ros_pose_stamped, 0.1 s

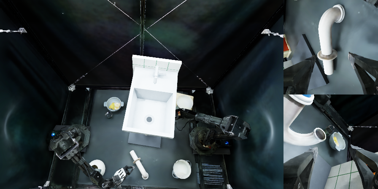R 121 -66 208, -4 96 -28, 67 23 71, 59. L -210 53 81, 30 -68 -66, -48 50 -73, 60. Camera -219 2 1236, 44 -1 -90, 2 -100 2
right_pose: {position: {x: 0.1211, y: -0.0655, z: 0.2079}, orientation: {x: -0.275, y: -0.750, z: -0.556, w: 0.229}}
right_gripper: {position: 0.0589}
left_pose: {position: {x: -0.2100, y: 0.0533, z: 0.0812}, orientation: {x: -0.293, y: 0.864, z: -0.408, w: 0.035}}
left_gripper: {position: 0.0598}

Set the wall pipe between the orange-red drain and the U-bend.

right_pose: {position: {x: 0.1230, y: -0.0753, z: 0.2197}, orientation: {x: -0.181, y: -0.776, z: -0.593, w: 0.113}}
right_gripper: {position: 0.0598}
left_pose: {position: {x: -0.2107, y: 0.0476, z: 0.0931}, orientation: {x: -0.295, y: 0.859, z: -0.418, w: 0.028}}
